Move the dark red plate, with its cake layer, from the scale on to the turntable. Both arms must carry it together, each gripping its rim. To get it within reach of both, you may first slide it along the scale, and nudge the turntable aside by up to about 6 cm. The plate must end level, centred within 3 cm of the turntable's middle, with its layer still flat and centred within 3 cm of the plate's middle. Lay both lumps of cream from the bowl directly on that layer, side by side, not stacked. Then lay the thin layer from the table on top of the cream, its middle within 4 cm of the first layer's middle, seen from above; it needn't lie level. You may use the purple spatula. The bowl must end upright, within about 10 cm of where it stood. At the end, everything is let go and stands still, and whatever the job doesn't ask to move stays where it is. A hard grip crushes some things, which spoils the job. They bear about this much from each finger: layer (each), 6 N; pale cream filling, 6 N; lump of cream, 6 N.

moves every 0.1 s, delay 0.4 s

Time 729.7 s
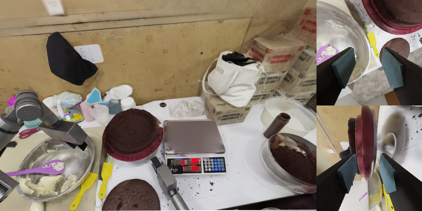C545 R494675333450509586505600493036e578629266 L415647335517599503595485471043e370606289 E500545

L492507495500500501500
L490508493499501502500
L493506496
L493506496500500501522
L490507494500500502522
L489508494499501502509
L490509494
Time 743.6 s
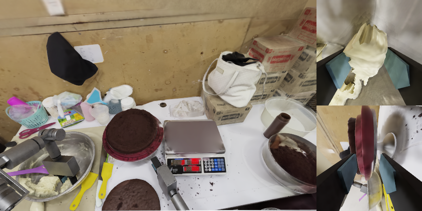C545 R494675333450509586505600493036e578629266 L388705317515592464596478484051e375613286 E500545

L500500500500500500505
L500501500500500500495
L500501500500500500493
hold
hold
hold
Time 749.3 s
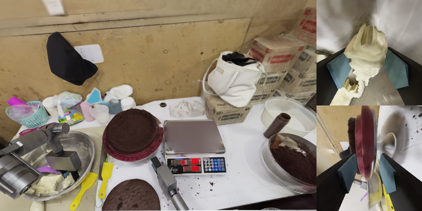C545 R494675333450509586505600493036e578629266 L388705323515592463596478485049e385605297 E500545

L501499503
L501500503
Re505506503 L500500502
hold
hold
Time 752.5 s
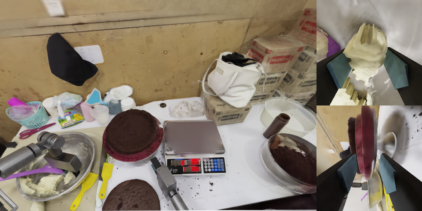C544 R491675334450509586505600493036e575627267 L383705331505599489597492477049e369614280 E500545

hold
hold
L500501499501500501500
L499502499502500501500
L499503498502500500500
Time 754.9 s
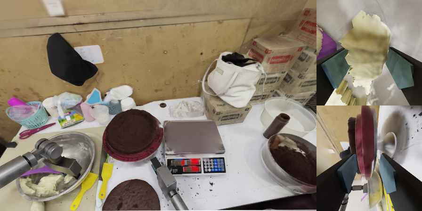C544 R491675334450509586505600493036e575627267 L383708330503600497597496476056e366617273 E500545

hold
hold
hold
L501500500500500500494
L501500500500500500494
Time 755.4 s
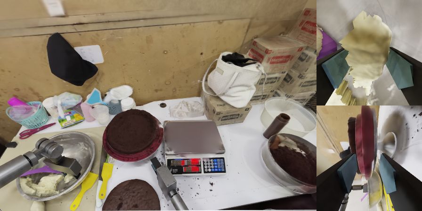C544 R491675334450509586505600493036e575627267 L383708330503600496597496477056e366617274 E500545

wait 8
L500500500500500500505
L500500500500500500505
L500501500500500500495
L499501500500500500493
L500500500
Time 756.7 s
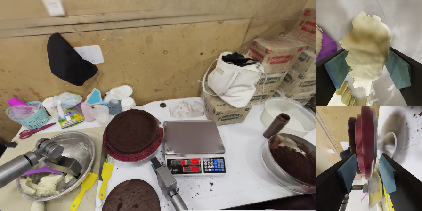C544 R491675334450509586505600493036e575627267 L383708330503600497597496477055e366617274 E500545

hold
hold
hold
L500496500
L500491500
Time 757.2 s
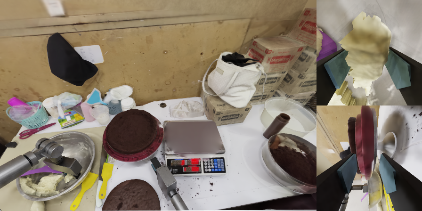C544 R491675334450509586505600493036e575627267 L383708330503600497597496477053e366617274 E500545

L500488501
L500488501
L501487501
L502487502
L502487502
L502486502
L501489502
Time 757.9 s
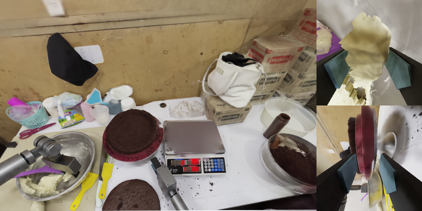C544 R491675334450509586505600493036e575627267 L383702330503600497597496476053e364616274 E500545

L503489503
L504488502
L504487503
L504487503
L504487503
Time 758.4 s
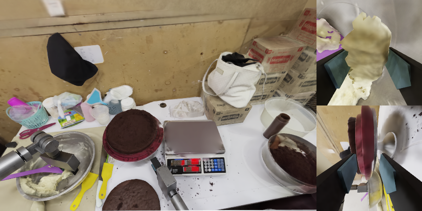C544 R491675334450509586505600493036e575627267 L384695331503600497597496477053e363614274 E500545

L503491502
L504492502
L506490503
L508488504
L508488504
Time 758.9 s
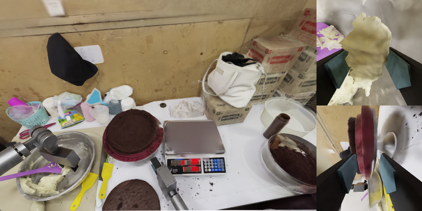C544 R491675334450509586505600493036e575627267 L386689333503600497597496477053e362613276 E500545

L507489503501501500500
L507488503
L507488503
L506491503
L506492503501500499500
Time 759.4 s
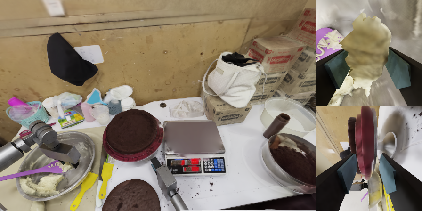C544 R491675334450509586505600493036e575627267 L389683334503600497597496476053e363612278 E500545

L507490503
L507489504
L508488504
L508488504501500500500
L508489504
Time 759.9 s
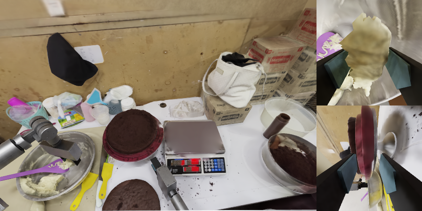C544 R491675334450509586505600493036e575627267 L393678336504600498597496476053e364611280 E500545

L508489503
L507489503
L507489504501501500500
L508489504
L508489503
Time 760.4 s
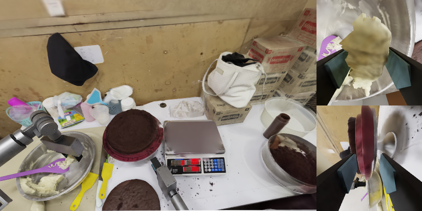C544 R491675334450509586505600493036e575627267 L397671338504600499597496476053e365609283 E500545

L508488503
L508488504501500499500
L508489504
L508489503
L507489503
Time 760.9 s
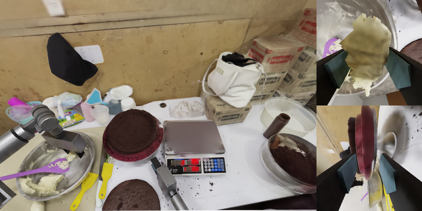C544 R491675334450509586505600493036e575627267 L400665339504600500597496476053e367608286 E500545

L507489504501500500500
L507489504
L508489503
L508488504501501500500
L508488504
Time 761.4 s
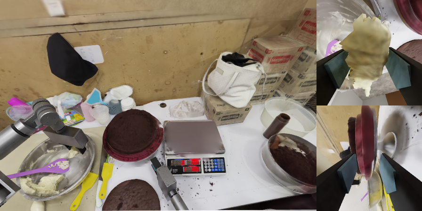C544 R491675334450509586505600493036e575627267 L404659341505600501597496476053e369606290 E500545

L508489503
L508489503
L506492503
L506492503501500499500
L507489503
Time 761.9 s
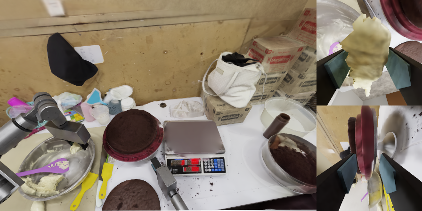C544 R491675334450509586505600493036e575627267 L408653343504600502597496475053e372604293 E500545

L507488503
L506491503
L503496502
hold
hold
